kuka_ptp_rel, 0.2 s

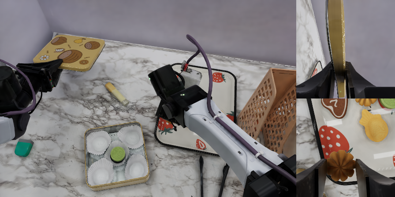R joints 39 125 106 -44 24 45, 420 -16 91, 57 -4 -82, -18 -98 -7, 42. L joints 15 94 45 38 15 -88, 471 358 190, 98 1 -20, 20 1 98, 12. Camera 49 -7 752, 53 10 -84, 19 -98 0

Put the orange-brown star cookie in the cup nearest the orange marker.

R: PTP_REL {A1 2.71, A2 -0.65, A3 -0.60, A4 -2.29, A5 1.74, A6 4.11}
R: GRIP(30.0)
L: GRIP(0.0)
